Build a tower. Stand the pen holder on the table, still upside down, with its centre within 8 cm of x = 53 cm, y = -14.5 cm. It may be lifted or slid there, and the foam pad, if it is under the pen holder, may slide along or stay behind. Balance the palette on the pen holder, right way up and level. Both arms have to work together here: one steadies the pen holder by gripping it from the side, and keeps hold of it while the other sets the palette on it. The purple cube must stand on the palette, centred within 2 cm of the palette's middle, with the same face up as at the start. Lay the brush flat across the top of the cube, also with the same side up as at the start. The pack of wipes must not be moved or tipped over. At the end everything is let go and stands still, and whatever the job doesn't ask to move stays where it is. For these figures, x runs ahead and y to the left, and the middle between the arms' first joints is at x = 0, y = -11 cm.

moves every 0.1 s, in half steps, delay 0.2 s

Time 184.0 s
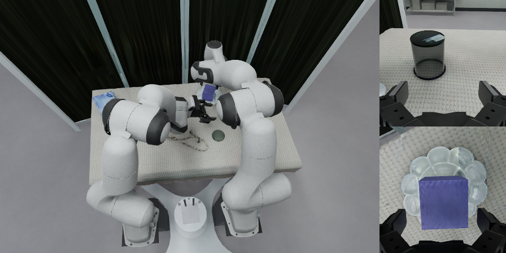C563 R522767454499600502594502467085e543652347 L531768411591538517519500402085e452651332

R502506501 L583556563506498472500
R502506501 L552538547504498481500
L529522534504498488500
L512512524503496492500
L505504516503496492500
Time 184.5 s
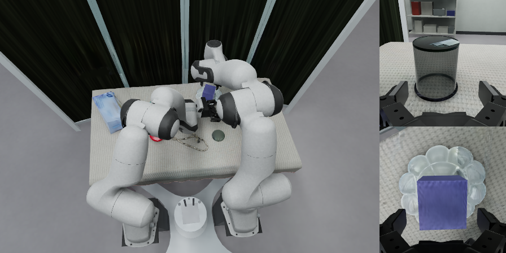C563 R523767454500600500595500468085e543653348 L546778419596523518519499402085e458668343

L504502511502498494500
L505504506
L504506505
L503506502
L503504502
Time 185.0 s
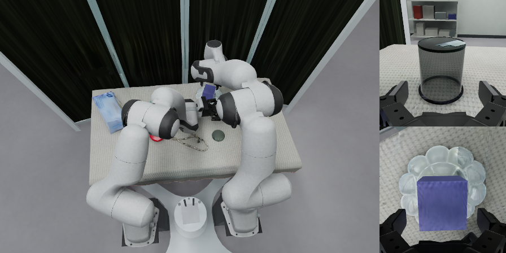C563 R523768454500600500595500468085e543654348 L548778422596520519520499402085e458671345

L502502501
hold
hold
hold
hold
